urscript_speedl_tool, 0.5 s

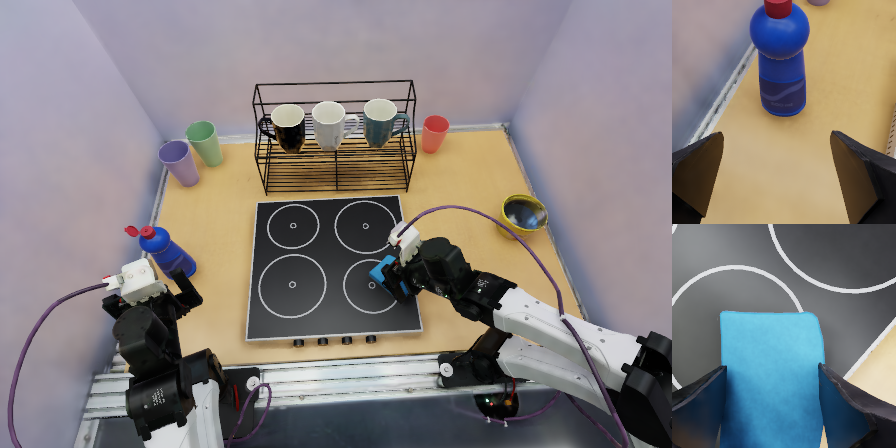R 124 780 344, -58 59 56, 70 0 71, 66. L -363 677 272, -42 23 88, 90 -1 44, 84. Camera 879, -1 85 52, 100 2 0

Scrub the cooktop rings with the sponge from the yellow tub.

speedl(in_tool([0.012, -0.001, 0.025, 0.01, -0.01, 0.00]), a=5) # right
rq_move(182) # right
speedl(in_tool([0.000, 0.000, 0.000, 0.00, 0.00, 0.00]), a=5) # left
rq_move(0) # left
